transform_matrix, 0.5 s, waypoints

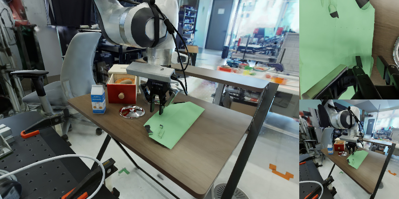R 626 -6 31, 1 1 -100, -30 95 0, 31. Camera 237 -343 302, 66 63 -41, 71 -71 4
matrix: -0.953 -0.302 0.013 0.626 -0.301 0.953 0.009 -0.006 -0.015 0.005 -1.000 0.031; gripper: 0.031

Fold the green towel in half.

matrix: -0.953 -0.302 0.016 0.619 -0.302 0.953 0.009 -0.005 -0.018 0.004 -1.000 0.091; gripper: 0.046
